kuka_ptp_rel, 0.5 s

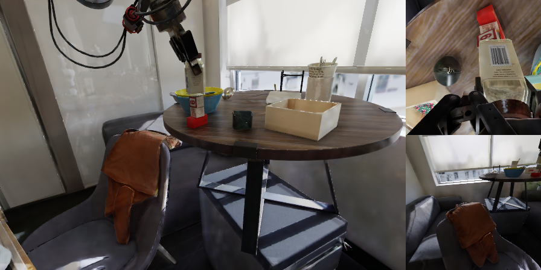R joints 9 -18 -32 -124 -19 131 22, 512 -266 156, 32 -24 -92, 57 82 -1, 44. Camera 73 -610 186, 75 56 -36, 58 -81 -5

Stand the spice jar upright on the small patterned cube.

PTP_REL {A1 0.17, A2 0.01, A3 -0.11, A4 0.11, A5 -0.05, A6 -0.06, A7 0.07}
GRIP(4.1)
